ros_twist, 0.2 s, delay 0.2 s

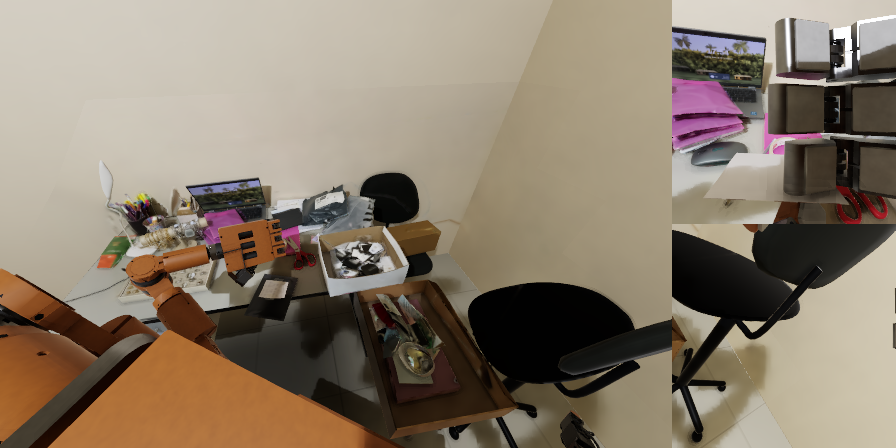R 358 -438 80, 79 0 -62, 31 87 39, 114, tips -129 -30 147, -226 -162 111, -204 -195 108, -176 -221 95. L 484 468 172, 34 73 -59, 90 -7 43, 0, tips -138 71 116, -99 69 98, -69 88 99, -48 112 88. Base. Head 22 38. Camera 78 20 710, 73 30 -62, 38 -93 -1

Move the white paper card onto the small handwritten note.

right_twist: {linear: {x: -0.001, y: 0.000, z: -0.013}, angular: {x: 0.00, y: 0.00, z: 0.00}}
right_gripper: {position: 0.114}
right_thumb: {thumb_x: 0.000, thumb_y: 0.000, thumb_z: 0.000}
right_index: {index_x: 0.000, index_y: 0.000, index_z: 0.000}
right_middle: {middle_x: 0.000, middle_y: 0.000, middle_z: 0.000}
right_ring: {ring_x: 0.000, ring_y: 0.000, ring_z: 0.000}
left_twist: {linear: {x: 0.198, y: -0.079, z: 0.005}, angular: {x: -0.21, y: 0.54, z: -0.45}}
left_gripper: {position: 0.000}
left_thumb: {thumb_x: 0.000, thumb_y: 0.000, thumb_z: 0.000}
left_index: {index_x: 0.000, index_y: 0.000, index_z: 0.000}
left_middle: {middle_x: 0.000, middle_y: 0.000, middle_z: 0.000}
left_ring: {ring_x: 0.000, ring_y: 0.000, ring_z: 0.000}
cmd_vel: {linear: {x: 0.000, y: 0.000}, angular: {z: 0.00}}
head: {pan: 0.00, tilt: 0.00}
